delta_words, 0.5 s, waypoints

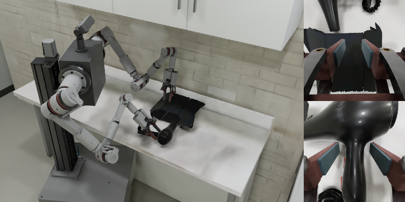R 34 1254 1464, 64 75 -14, -37 15 -92, 59. L 99 1116 1659, -11 98 -18, -86 0 51, 33. Camera 1290, 0 56 83, 100 0 0

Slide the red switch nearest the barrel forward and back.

R left 8 up 23 away 2 tipaway 0 open 1 L right 0 open 1
